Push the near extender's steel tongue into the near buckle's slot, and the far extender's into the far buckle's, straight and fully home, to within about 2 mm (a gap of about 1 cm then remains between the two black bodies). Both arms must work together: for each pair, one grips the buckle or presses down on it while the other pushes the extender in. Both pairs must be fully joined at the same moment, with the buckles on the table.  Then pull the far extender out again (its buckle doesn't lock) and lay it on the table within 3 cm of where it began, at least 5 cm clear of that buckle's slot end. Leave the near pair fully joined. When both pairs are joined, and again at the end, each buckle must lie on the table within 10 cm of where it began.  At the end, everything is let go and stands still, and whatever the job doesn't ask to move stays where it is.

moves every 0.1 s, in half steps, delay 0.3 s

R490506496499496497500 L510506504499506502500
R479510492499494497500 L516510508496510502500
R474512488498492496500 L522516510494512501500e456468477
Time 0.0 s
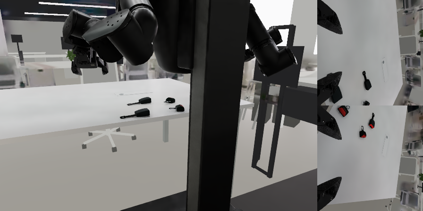C516 R601536586442557558570499571093e614519471 L424535507489556582599500513093e483499390

R482510491499494497500e524478484 L518512509497510501500e457462475
R481510493499492497500e531472482 L519516503494510501500
R478516486496490495500 L520516506494510501500
R473516487498490496500 L522514510496512502500
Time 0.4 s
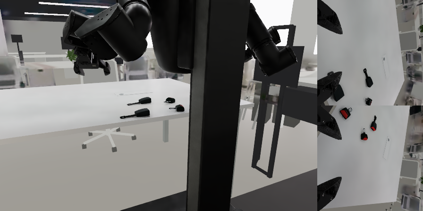C516 R598537585441558556567498574093e615518470 L426536509493557582600502507093e479496388

R474514488499492494500 L522514510496514502500e454474490
R474514488499492494500e524476489 L523516508494514501500e450472489
R478512490498492496500e530472490 L518516505494512501500
R478514486498492496500 L519514507497510501500
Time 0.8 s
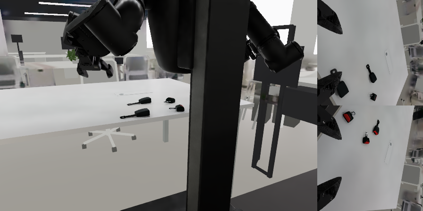C516 R593540583439560551563497578093e619514468 L430539511499559580600504499093e473493386

R476514489498492496500 L521516508496512502500
R474514488498490496500 L522516510496512502500
R474514488498490496500e525478497 L522514510496512502500
R474514488500492496500e527474496 L522514510496512502500e455488504
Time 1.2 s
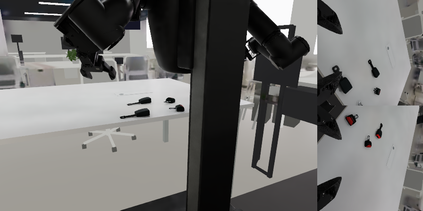C516 R589543581438563547558496581093e623510466 L434542512504562579599505491093e465490385

R478514486498492496500 L518512509496512502500e456488505
R477514488497492498500 L519516507494512501500
R476512489498492496500 L519516507494512501500
R474514488499492494500 L521514511496512502500
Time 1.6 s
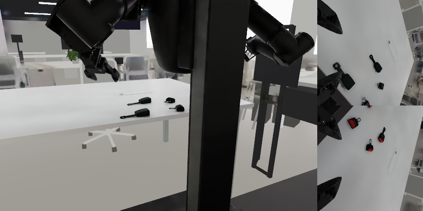C516 R584545579438565543553495584093e626507466 L438544514510564576598506482093e458488386

R473514487500490496500 L521514511496512502500
R474514488499490497500e519484507 L522516510496512502500
R479512492498492496500e521486508 L516512508496510502500e462492511
R479514489498492496500 L516514508496510502500e460490515
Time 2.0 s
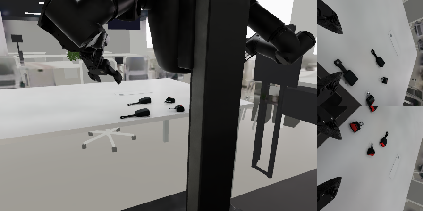C516 R580548577437567539548495587093e628506467 L443547516515566573596507474093e451488388

R476514489498492496500 L516516508496512502500
R474516488498492496500 L521516508496514502500
R474514488499492497500 L520514510496514502500
R474514488499490497500 L522516510496514502500
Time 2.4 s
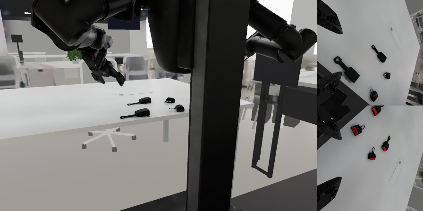C516 R575551575437569535543495590093e631504469 L446550518520568570594507467093e444487391

R478512490498492496500 L516514508496510502500
R479512492499492494500 L517514506496510502500
R477512492500492496500 L518514509496512502500
R474514488499492497500 L520516510496512502500
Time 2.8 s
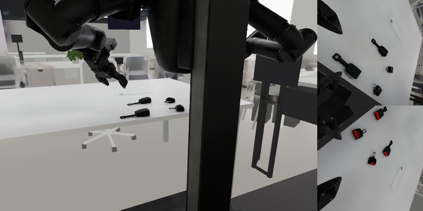C516 R571554572436571530538495592093e633504471 L450553520525571566590508458093e437487395

R474514488498492496500 L520516510496512502500
R475514491498490496500 L521516508496512502500e458492533
R478510493499492497500 L516514508496510502500e462490530
R479514492499494497500 L515514507496512502500
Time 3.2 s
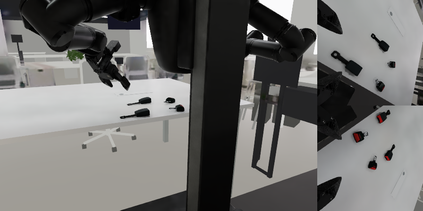C516 R566556570437573526533495594093e634503474 L454556521529573562587508451093e430487400

R478516490499492497500 L516516508496512502500
R475514491500490496500 L518516509496512502500
R477516492499492494500 L520516510496512502500
R474516488498492496500 L518516509496512502500
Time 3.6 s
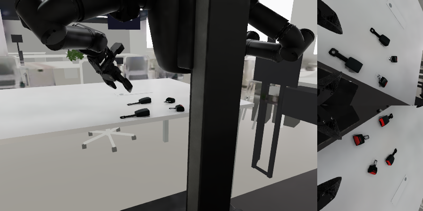C516 R562559569437575522527495596093e636503477 L458559523533575558582508444093e423486406

R477510492499492497500 L515514507496510502500
R479512492499492497495 L515516507496510502495
R478514493499492497495 L518516509496512502495
R478518490498492496500 L518518509495514504500
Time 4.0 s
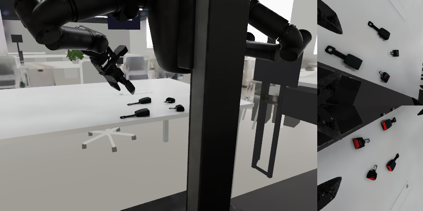C516 R557562567439577517521495598093e637504482 L462562525536576553577507437093e418486413

R477518492499492494500 L518518509495514504500
R477516492500490496500 L518516509496512502500
R481512493499492497500 L516514508497510501500
R481514493499494497500 L516514508497510501500
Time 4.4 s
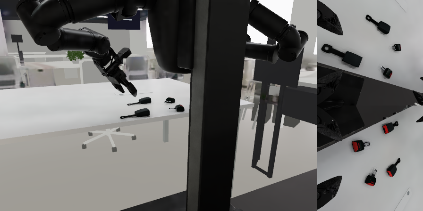C516 R553565565440579513515496599088e638504486 L465565526539579548571507430088e414487421

R479518492499492497500 L518516509496510502500
R478518490498490496500 L520516510496512502500
R478518493499492494500 L522516510497512501500
R477516492500492496500 L520518510497512501500
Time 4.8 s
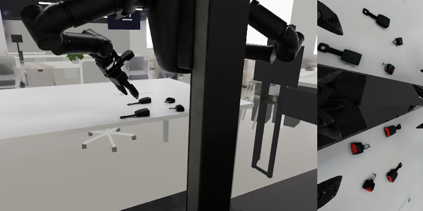C516 R549568563441580509510496599088e638505491 L468568528541581543566506425088e413491426

R479514492499492497500 L519516507497510501500
R483516494498492496500 L516516508496510502500
R481518493498492496500 L519518507494512501500
R479518492499492497500 L520516510497512501500
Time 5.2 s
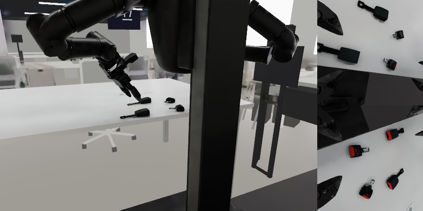C516 R544572561443582505504496600088e637506497 L472572530543582537559505419088e414496431

R481518493500492496500 L516516508497510501500
R484516495500494496500 L516516505496510502500
R483514496499494497500 L515514507496508502500
R488512497 L515510507497506501500
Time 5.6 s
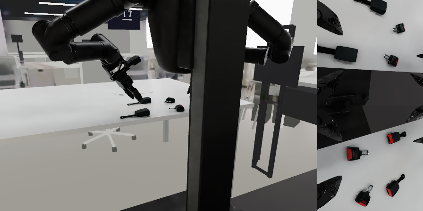C516 R541575559445583501498498600088e636508502 L475575531545584531552504415088e415500437

R489510498499496497500 L511510505498506499500
R490510496499494497500 L510510504497506501500
R490510496499494497500 L507510504499506502500
R492510497 L510508506500506500500
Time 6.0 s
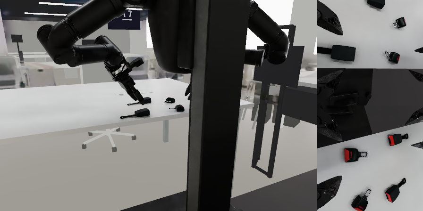C516 R538578558446584499494498600088e635509505 L477578532546585527547503412088e416503441

R492510497499498497500 L508510503497506501500
R492508497499496497500 L508508503
R492506497 L507506504500504500500
R493506500 L506506502
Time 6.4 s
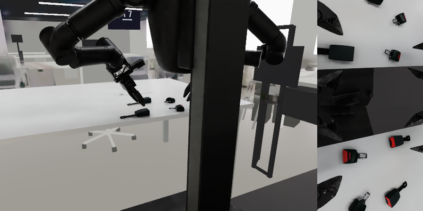C516 R536580557448585496491499600088e633510508 L479580533546585524543502410088e416504443

R494506498500498500500 L506506502497504501500
R494506498 L506506502
R496506500501498498500 L504504505500504500500
R494506498501496498500 L505506503
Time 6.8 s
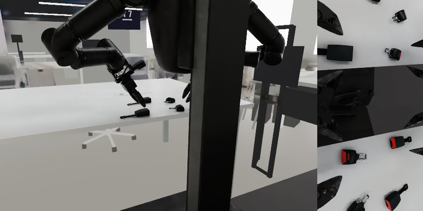C516 R535581557449586495489499599088e632511509 L480581533546586522541501409088e417505445

R494506498 L505506503499502502500
R496506500 L506506502497504501500
R494506498498498499500 L508504503
R493506500 L505506503500504500500
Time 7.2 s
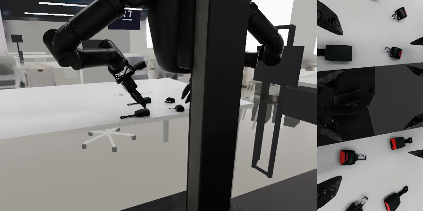C516 R534582556450586494488499599088e632511510 L481582534546586521539501408088e417506447

R494504501501498498500 L506506502
R496504500 L503504502
hold
hold
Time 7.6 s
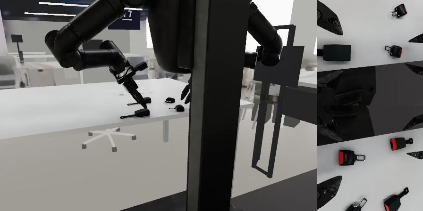C516 R533584556450586493486500599088e631512511 L482583534547586519537501407088e418506448

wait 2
R500512500500500500495 L500512500499502502495
R499524497500502500495 L499522497496502502495
R499520497 L502520497
R500522496497500501489 L500520500500500500488
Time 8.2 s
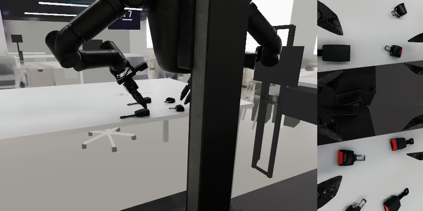C516 R532584556451587493486500599087e630512512 L482584534547587518536501407088e418507449

R501526498500500500490 L500526500500500500490
R501526498500500500483 L499526497500500500483
R498520496500500500487 L503520499500500500487
R501512498498500499460 L500512500500498500460
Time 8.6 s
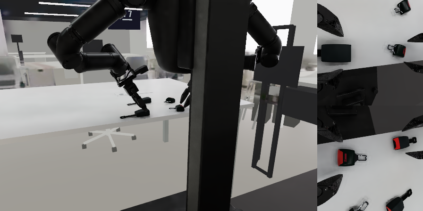C516 R533589556450587494487500599079e629513511 L482588534546587517535500406080e419508450

R498502499500500500460 L502504501500500500460
R497498501500500500470 L500500500500500500469
R498498499500498500478 L500500500500500500479
R498498499499498502478 L500500500500500500479
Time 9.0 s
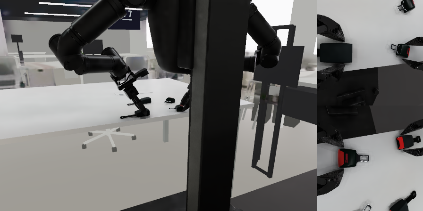C516 R533592556451587493487500599055e629514510 L482591534546587517536500407054e420509450

R500498500502500501478 L500500500500500500479
R492494495500498500490 L501502498498500503490
R481486488500494500490 L501504498498500506490
R480486494
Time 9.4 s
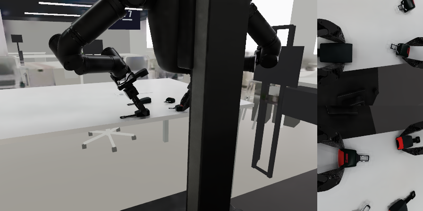C516 R532592556451587493486500599051e628514511 L482591534546587517535500406050e420509450

R478492493499494502490
R476496489499492502490
R471496489502492501490
R471498486500494500490
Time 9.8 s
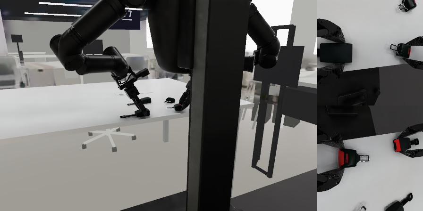C516 R530590554451587492484500599051e627515512 L482591534544588517535500406050e420509451

R471496486500494500490
R473496487502492501490
R473498487502492501490
R471500486499492502490
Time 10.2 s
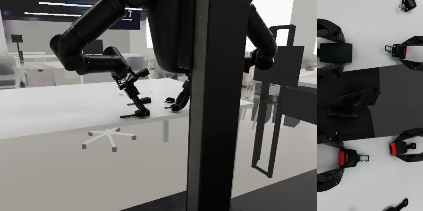C516 R525590552452587489479501598051e624516514 L482591534544588517535500406050e420509451

R471502489499494502490
R473502490500494500490
R476502489500494500490
R478502490500494500490
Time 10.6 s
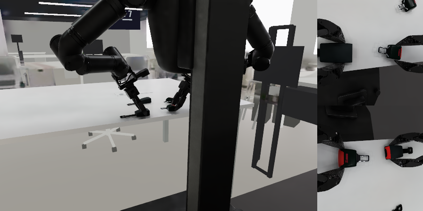C516 R520590549452587487475500597051e621518516 L482591534544588517535500406050e420509451

R481502493
R483502494500496500490
R484502495500494500490
R484502495
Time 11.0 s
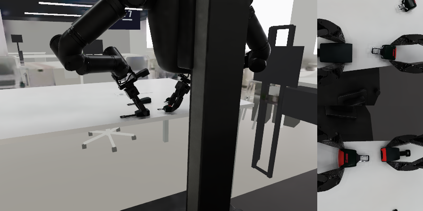C516 R515590547452587485471500596051e618520517 L482591534544588517535500406050e420509451

R484502495
R487502494500496500490
R490502496
R489500498
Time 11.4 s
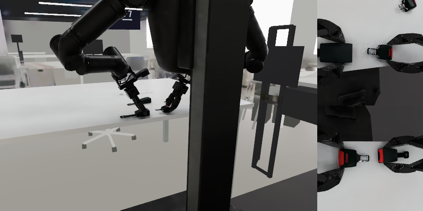C516 R512591546453587484468501595051e615521519 L482591534544588517535500406050e420509451

R490500496501498503490
R492502497
R493502496500498500490
R492502495
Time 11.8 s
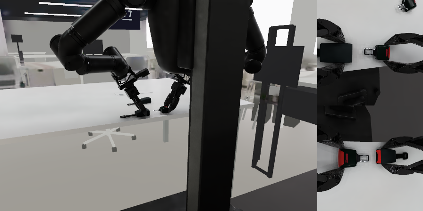C516 R510591545453587483467500594051e614522519 L482591534544588517535500406050e420509451

R490500496
R492502497500498500490
R492500497
R492500497500496500490
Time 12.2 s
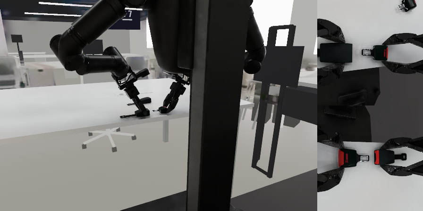C516 R509591544453587483466500594051e613522519 L482591534544588517535500406050e420509451

R492500497
R491502499
R492502497
R497500498
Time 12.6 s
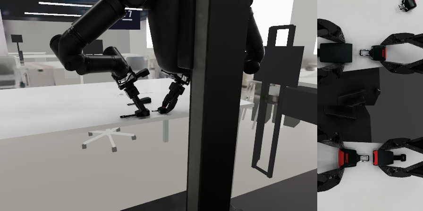C516 R507591543454587482464500593051e611522520 L482591534544588517535500406050e420509451

hold
hold
hold
hold
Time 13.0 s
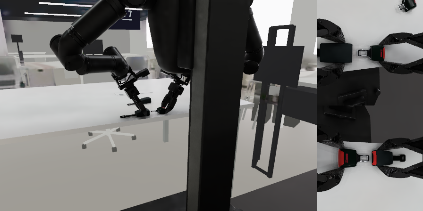C516 R506592543454587482464500593051e610523520 L482591534544588517535500406050e420509451

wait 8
R490502496
R482502491
R479504489
R482504491
R485504493
R487502494
R489504495
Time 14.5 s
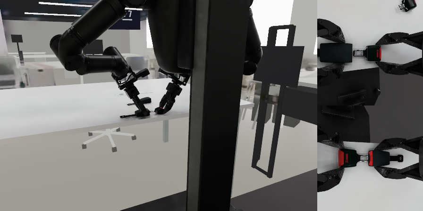C516 R503592542453587482464500593051e608524520 L482591534544588517535500406050e420509451

R487504494
R490504494
R493502496
R493502493
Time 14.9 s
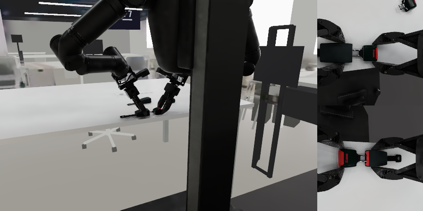C516 R501592541453587482464500593051e606525520 L482591534544588517535500406050e420509451

R491502492
R489502491
R490502489
R490502489
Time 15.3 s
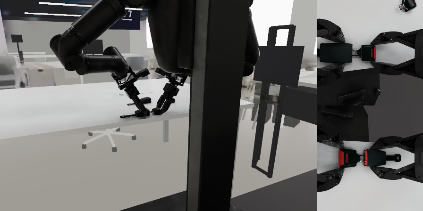C516 R499592540454587482464500593051e604525520 L482591534544588517535500406050e420509451

R490502489
R493502488
R493502488
R491502487
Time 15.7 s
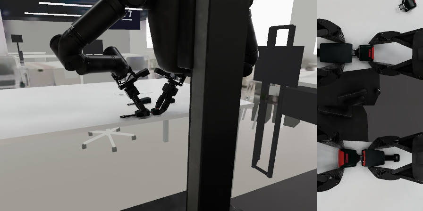C516 R498592540454587483464500593051e603526520 L482591534544588517535500406050e420509451

R491502487
R491502487
R490502489
R492502490
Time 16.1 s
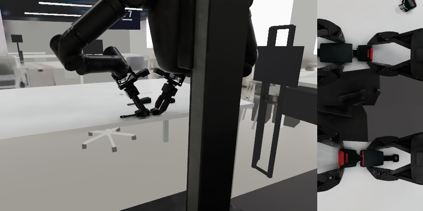C516 R497592539454587483464499593051e602526520 L482591534544588517535500406050e420509451

R493500493
R493500493
R493502493
R494502491
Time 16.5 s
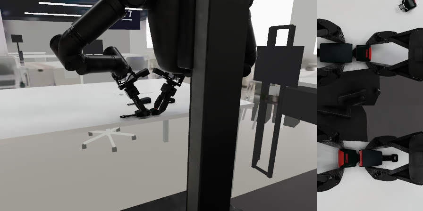C516 R496592539454587483464500593051e601526520 L482591534544588517535500406050e420509451

R495500492 L501502498
R495500492 L502502497
R495502492 L502502497
R495502492 L502502497
R495500492 L502502497
R495500492 L502502497
R495500492 L502502497
R495500492 L502502497
R495500492 L502502497
R495500492 L502502497
R495500492499498502524 L502502497499500502525
R495500492499498502524 L502502497499500502525
R499502494498498499520 L503500499500500500521
R503502499500500500509 L498498503500500500509
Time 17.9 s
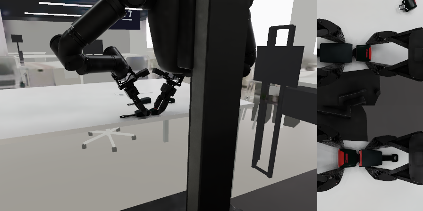C516 R495592539454587482464500593052e601527520 L481592534543589517536500407051e420509451

R502502504
hold
hold
hold
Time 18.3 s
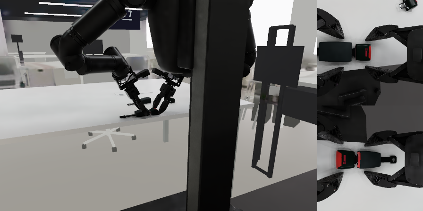C516 R495592538453586482463500593073e601527520 L482592534543589516535500406073e421509451

R500488500 L500488500
R500476500 L500476500
R499468502 L501468503
R499468502 L497468501
R502476511501496498500 L498476511
